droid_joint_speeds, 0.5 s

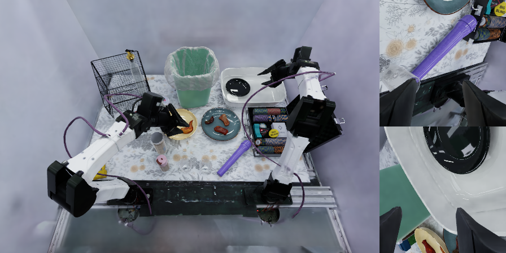R joints -15 129 121 -45 -30 48, 555 -348 181, 64 33 -70, -53 -47 -71, 49. L joints -30 73 60 -34 20 -63, 252 65 204, 40 -60 -69, 26 -65 72, 41. Camera -119 25 848, 50 1 -87, 0 -100 -2

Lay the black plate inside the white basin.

[0.00, 0.00, -0.02, 0.02, 0.00, 0.00, 0.46, 0.00, 0.00, 0.00, 0.00, 0.00, 0.00, 0.54]
